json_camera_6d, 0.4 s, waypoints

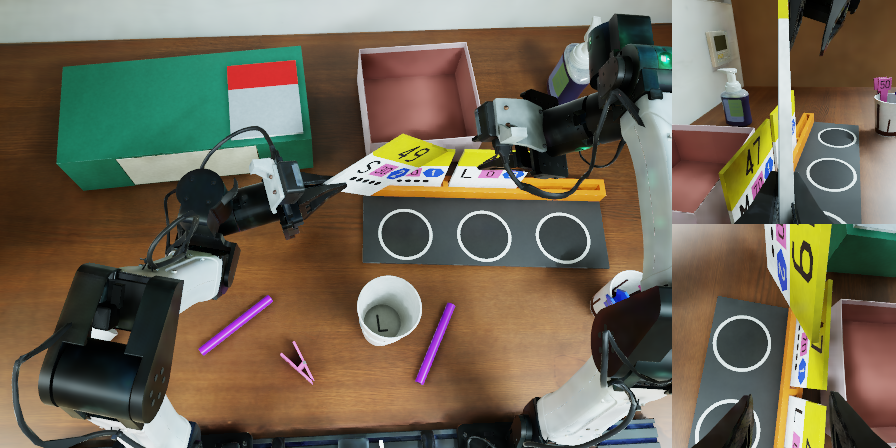R 198 -94 733, -64 16 75, -9 -99 13, 35. L 2 -55 763, 96 -27 8, 28 91 -29, 5. Camera 897, 1 -36 -93
{"right": {"position": [0.198, -0.094, 0.733], "rotation": [-0.763, -0.019, -0.646, -0.087, -0.987, 0.132], "gripper": 0.035}, "left": {"position": [0.002, -0.055, 0.763], "rotation": [-0.005, -0.301, -0.954, 0.281, 0.915, -0.290], "gripper": 0.005}}

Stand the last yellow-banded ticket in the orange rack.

{"right": {"position": [0.159, -0.076, 0.702], "rotation": [-0.660, 0.017, -0.751, -0.124, -0.989, 0.086], "gripper": 0.036}, "left": {"position": [0.009, -0.043, 0.779], "rotation": [0.033, -0.175, -0.984, 0.194, 0.967, -0.165], "gripper": 0.000}}
